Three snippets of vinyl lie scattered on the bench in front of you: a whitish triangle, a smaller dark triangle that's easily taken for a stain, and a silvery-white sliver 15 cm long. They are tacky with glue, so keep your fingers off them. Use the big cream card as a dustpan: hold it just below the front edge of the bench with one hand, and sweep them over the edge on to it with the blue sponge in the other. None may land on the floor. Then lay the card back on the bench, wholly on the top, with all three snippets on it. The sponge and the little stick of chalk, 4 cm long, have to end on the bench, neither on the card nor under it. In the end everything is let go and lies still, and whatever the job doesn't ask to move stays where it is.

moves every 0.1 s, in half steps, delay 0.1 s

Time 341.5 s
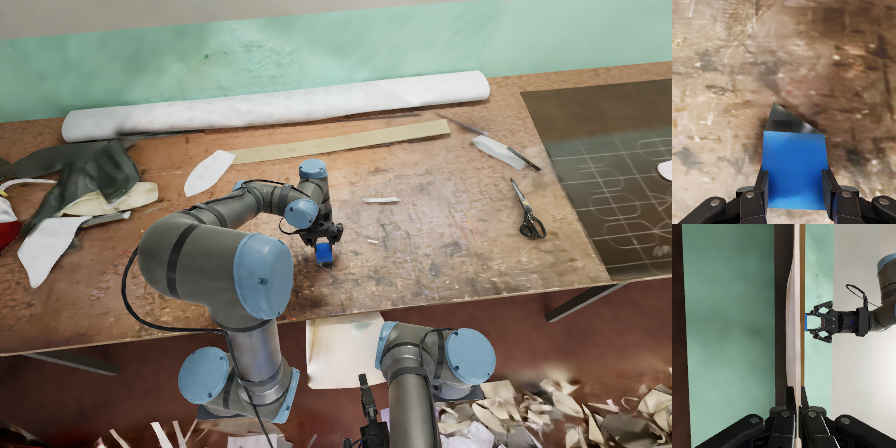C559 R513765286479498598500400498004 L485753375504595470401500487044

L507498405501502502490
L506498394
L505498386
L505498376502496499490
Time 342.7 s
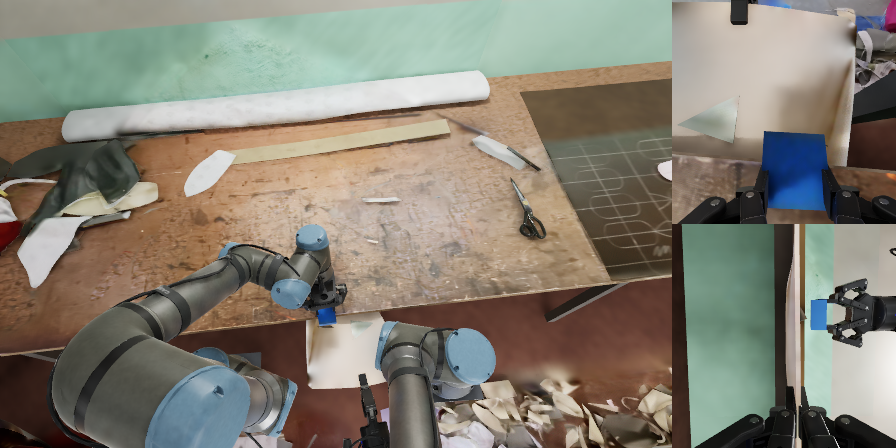C559 R513765286479498598500400498004 L488752326506596471402500479044

hold
L505488514
L511474529
R501500492 L523460565
R502500483 L532454586
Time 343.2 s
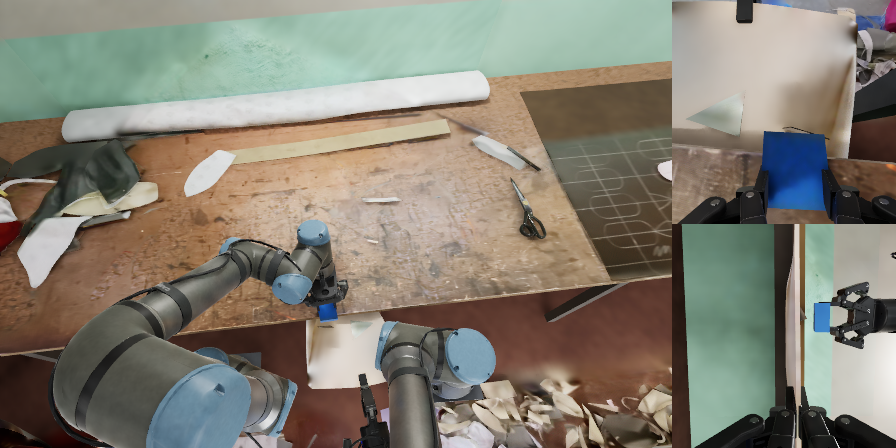C559 R513765286479498598500400498004 L489750329506596471402500479044

R503500478 L544468617500504500490
R503500478 L551484632
R502500486 L553500642500506500490
R502500496 L552500643
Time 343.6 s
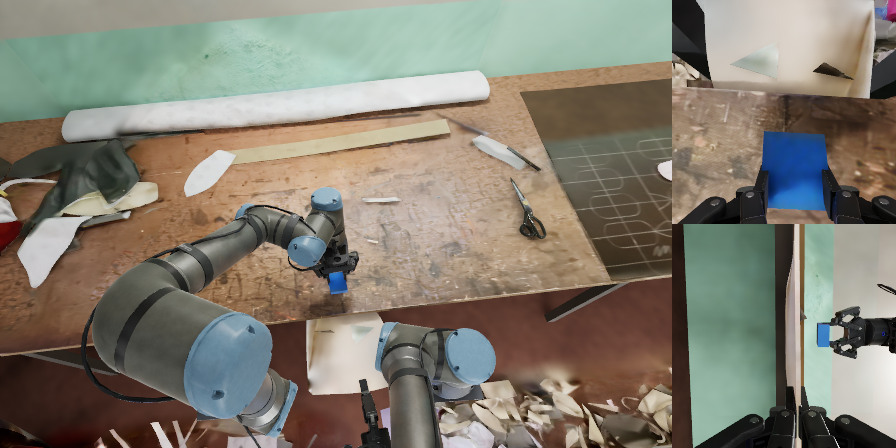C559 R514765282479499598500400499004 L497744351506596471402500481044

L553500642500506500490
L555500644
L555500644500506500490
L552502643500506500490
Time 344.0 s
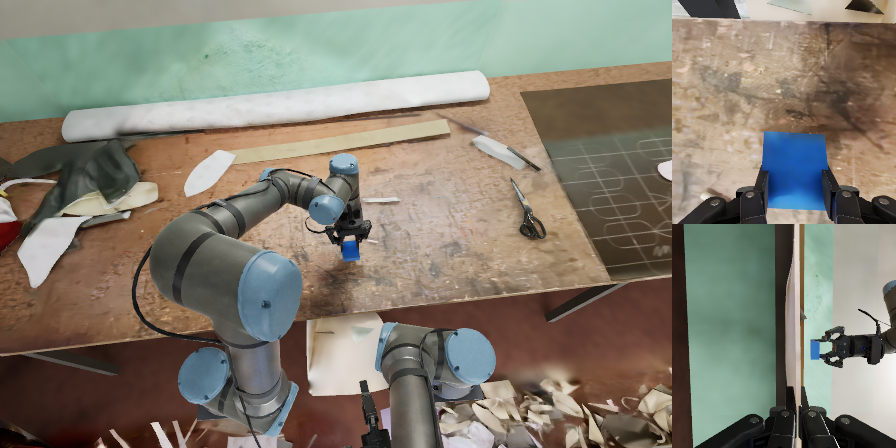C559 R514765282479499598500400498004 L507744377505596471401500483044

L553502642500506500490
L553502642
L555500644500504500490
L553502642500506500490
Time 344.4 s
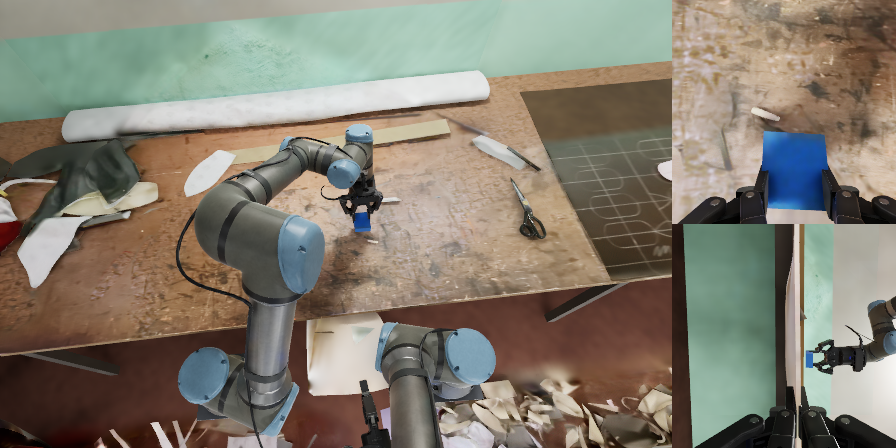C559 R514765282479498598500400498004 L517744404504596471401500486044

L553502642500506500490
L553502642498506501490
L549508633
L544516619
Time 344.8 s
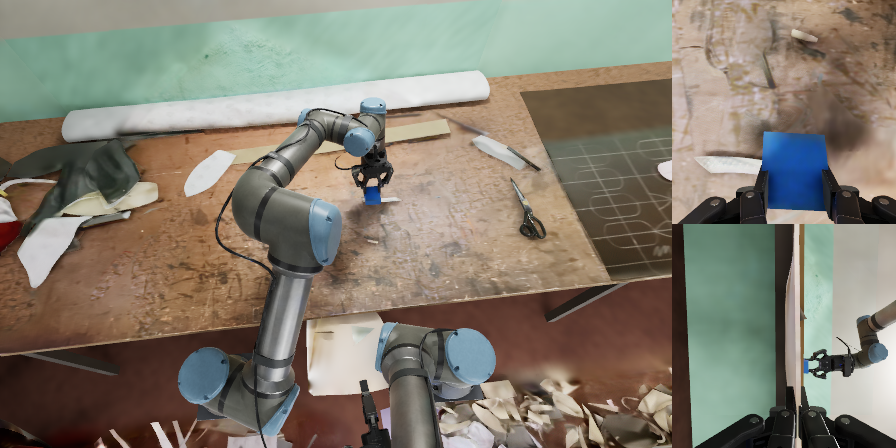C559 R514765282479498598500400498004 L527744431503596471401500489044

L532522586
L524520562
L511512529
L505506514
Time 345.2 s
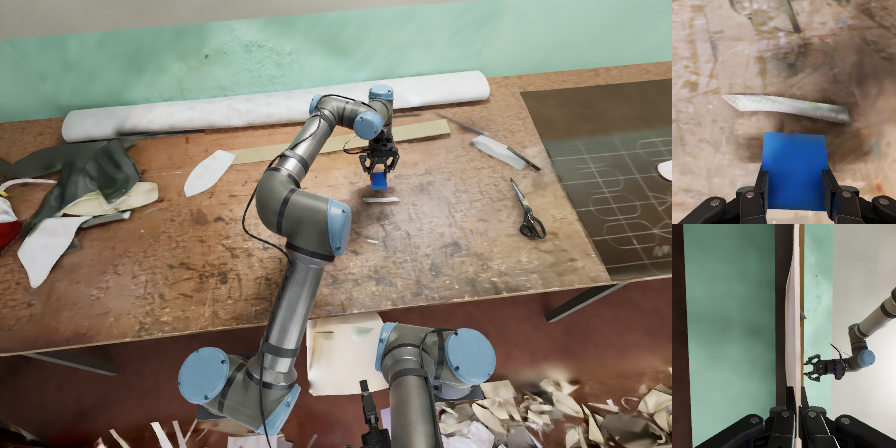C559 R514765282479498598500400498004 L533747446503596471401500490044

hold
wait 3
L504514489500504500490
L509526478
L510528463500506500490
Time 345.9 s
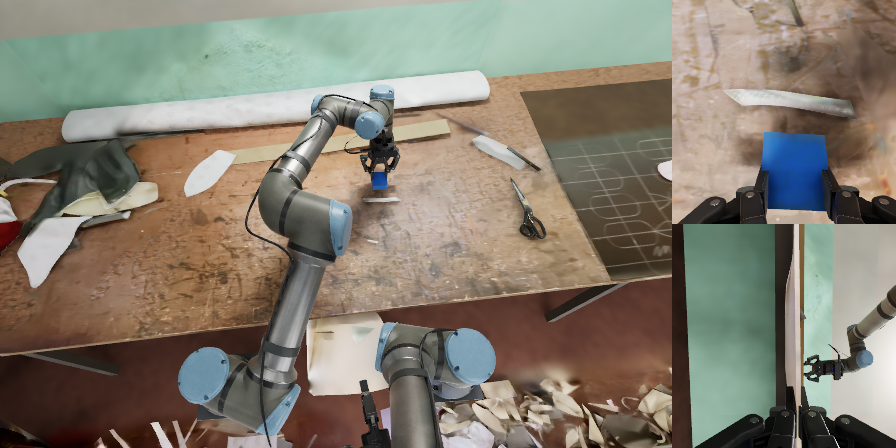C559 R514765282479498598500400498004 L534749446502595470400500491044

L509514458
L511504457502526499490
L514498462502544499490
L515494464502562499490
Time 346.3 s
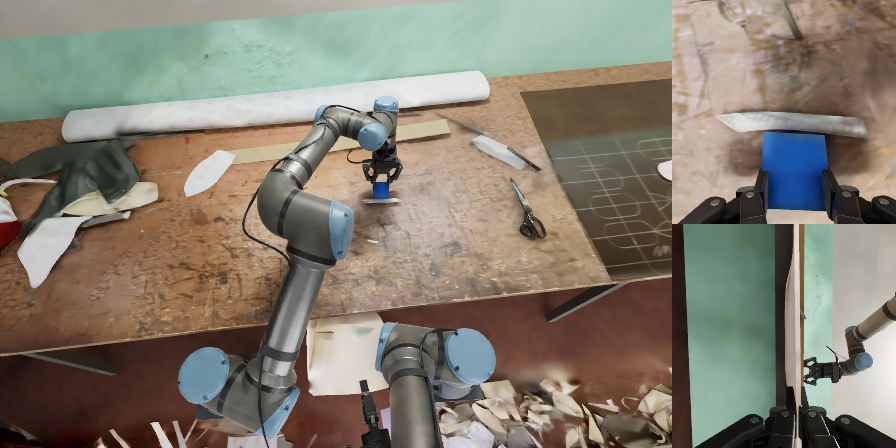C559 R514765282479498598500400498004 L536753439500595470400500501044

L514494462500562500490
L509494461500564500490
L506496461500562500490
L501496462500562500490
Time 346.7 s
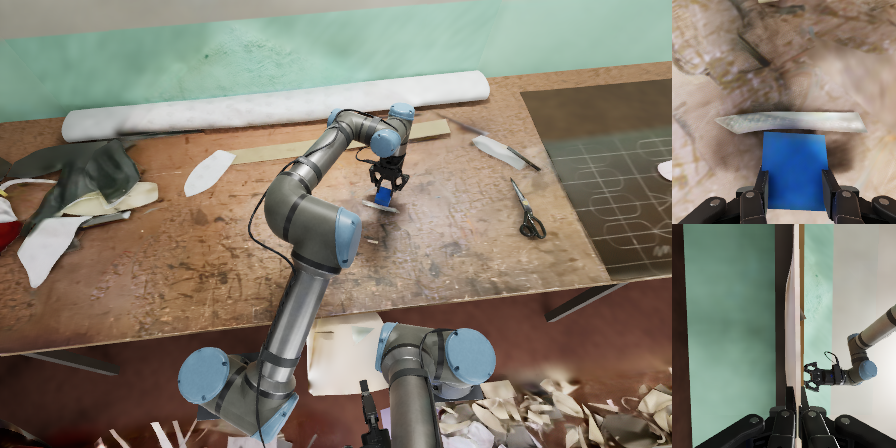C559 R514765282479498598500400498004 L538753432488595473408500540044

L501496462502562499490
L494494462502562499490
L491494462502562499490
L485494464500562500490
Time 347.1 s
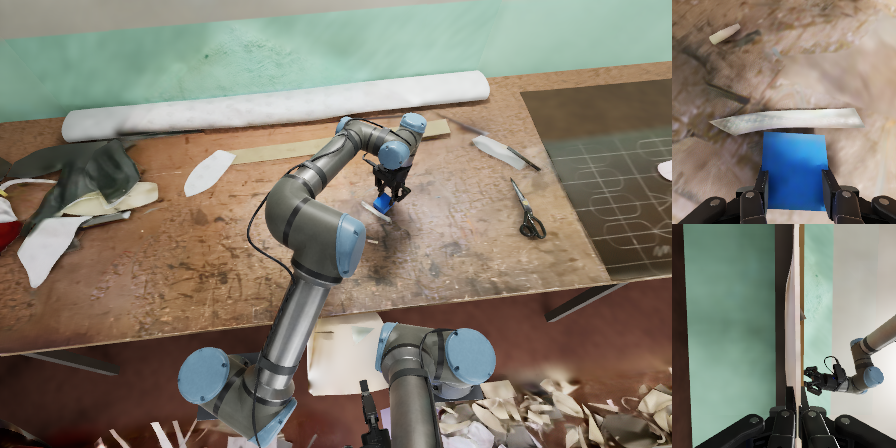C559 R514765282479498598500400498004 L537753424479596480432500573044

L484496465500562500490
L476496471500554500490
L471496474502544499490
L457494479502524499490
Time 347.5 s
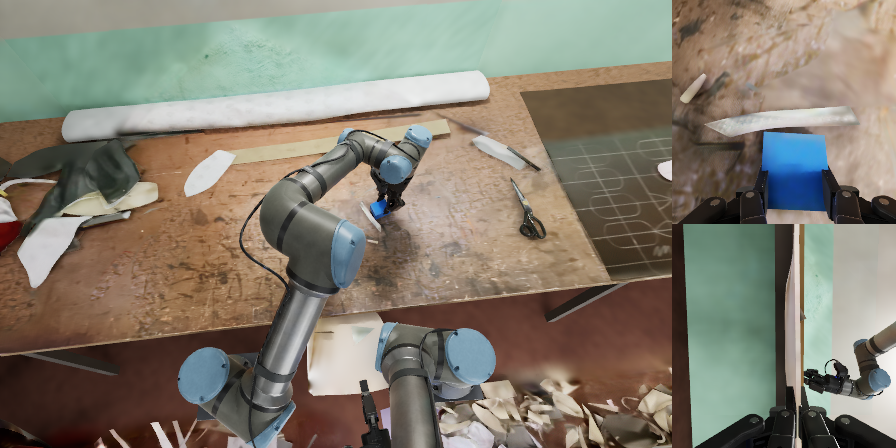C559 R514765282479498598500400498004 L534753418473596488463501593044

L450494483500510500490
L462496493
L484496499
L498496501
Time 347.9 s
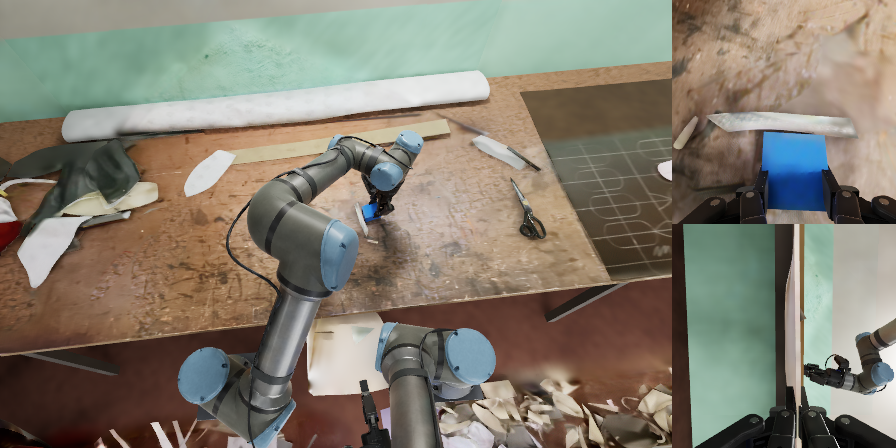C559 R514765282479498598500400498004 L527753415472595490470501595044

hold
hold
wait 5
L480500497500496500490
L464500495500492500490
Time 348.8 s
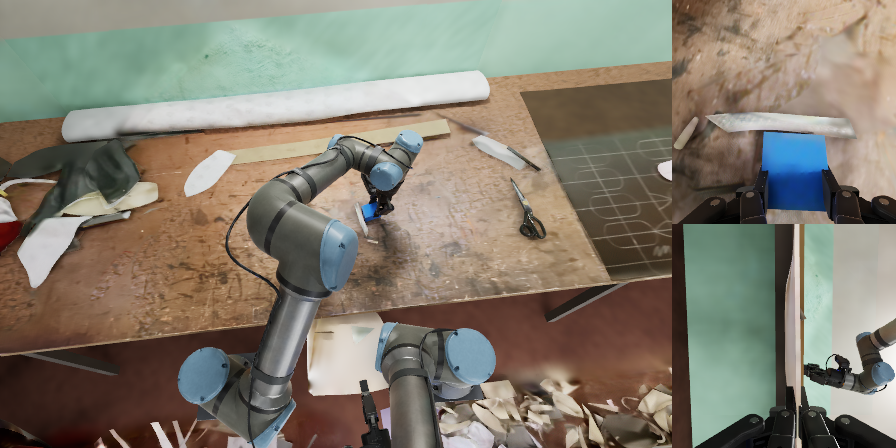C559 R514765282479498598500400498004 L526752415472596490470501595044

L446498495500468500490
L444498499502448499490
L438500497500432500490
L438502491500432500490
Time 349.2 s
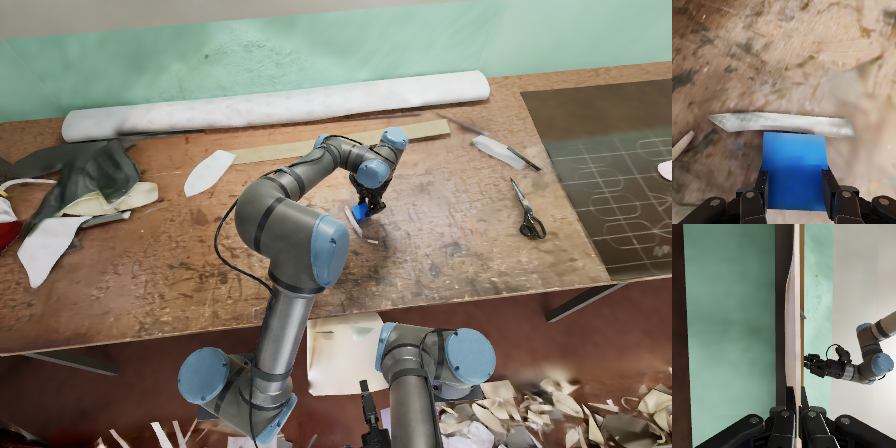C559 R514765282479498598500400498004 L517752415475596485449500586044

L440500483500432500490
L443500477500432500490
L447500472500432500490
L451502467500432500490
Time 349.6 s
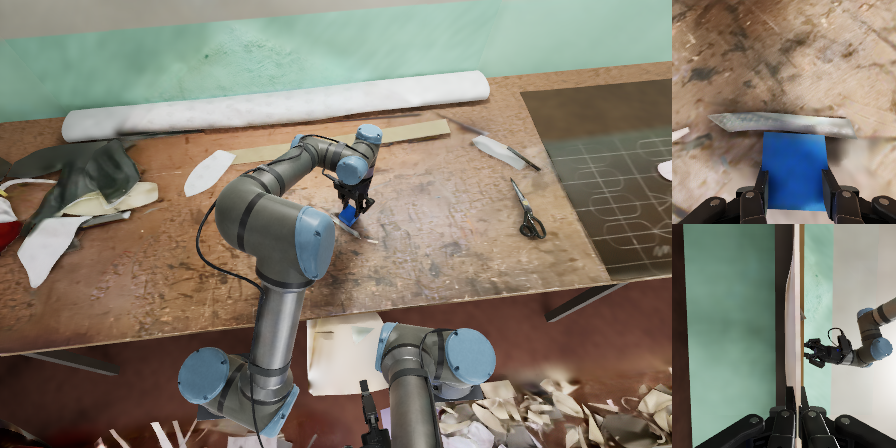C559 R514765282479498598500400498004 L506752412483596476417500556044

L456500461500432500490
L458500457500432500490
L464500452500432500490
L467502449500434500490
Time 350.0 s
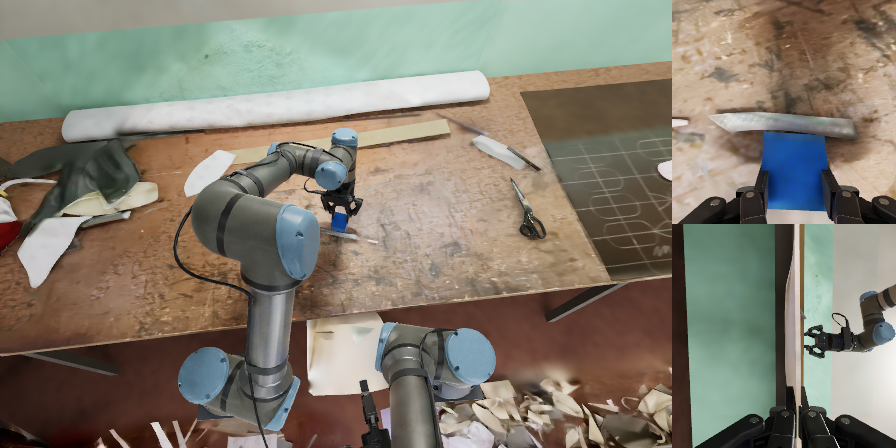C559 R514765282479498598500400498004 L497753404495596471401500516044

L480502443500444500490
L488500437500456500490
L503500423500476500490
L507500415499490498490
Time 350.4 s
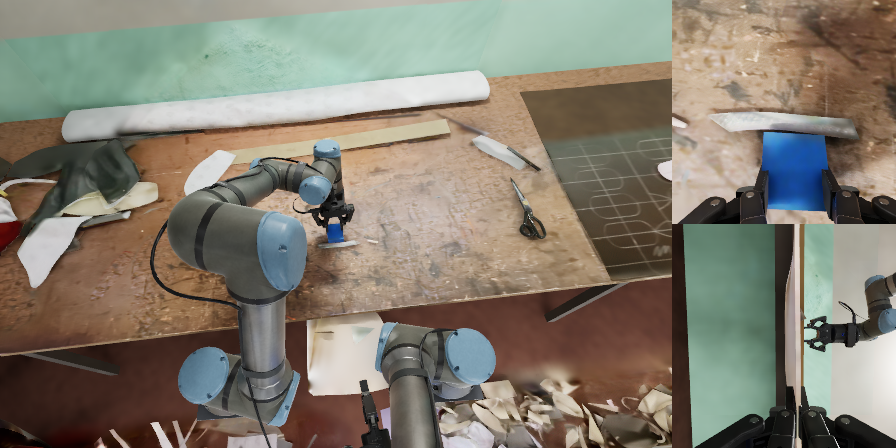C559 R514765282479498598500400498004 L493753393505596471402499483044

L515500409
L515500409
L515500409
L514500408
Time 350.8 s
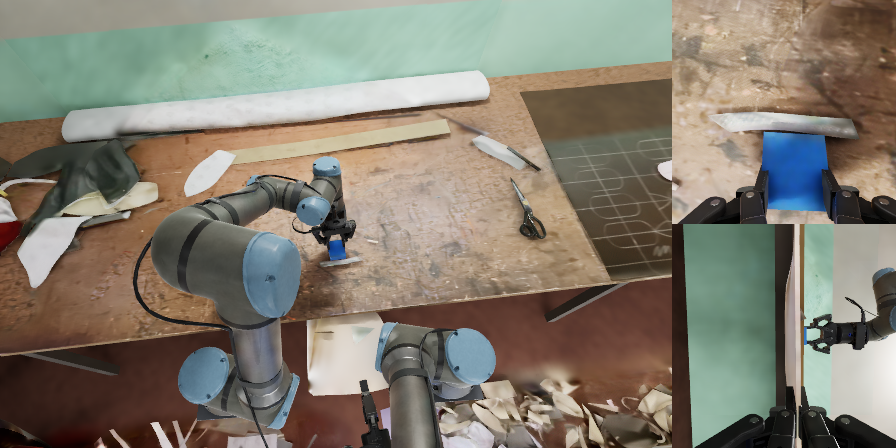C559 R514765282479498598500400498004 L495753377506595471402500480044

L515500406
L516500404
L513500400
L514498398
